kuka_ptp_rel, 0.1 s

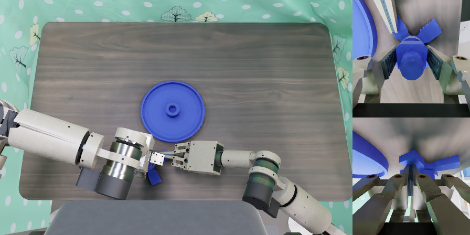R joints 126 -100 37 94 30 -64 -24, 278 20 29, 14 78 -61, -99 17 0, 0. L joints -18 108 10 -89 -91 80 -4, 257 71 60, 1 1 -100, -97 22 0, 42. Camera 138 -14 901, 28 0 -96, 1 -100 0

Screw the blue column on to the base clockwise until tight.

L: PTP_REL {A1 0.02, A2 -0.03, A3 0.05, A4 0.43, A5 -0.36, A6 -0.12, A7 11.22}
L: GRIP(32.1)
